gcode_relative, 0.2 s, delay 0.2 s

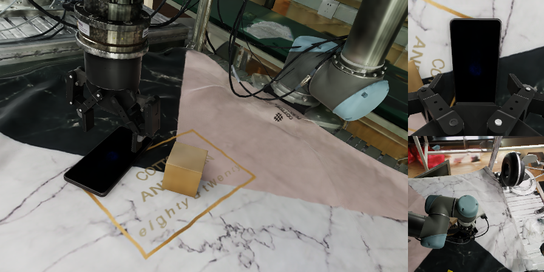R 550 -65 48, 0 1 -100, 41 -91 -1, 87. Camera 757 252 370, -66 -45 -60, -68 70 22

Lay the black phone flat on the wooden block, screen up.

G91 G1 X-0.1 Y0.1 Z-6.5 A0.0 B0.0 C0.0 S87.0
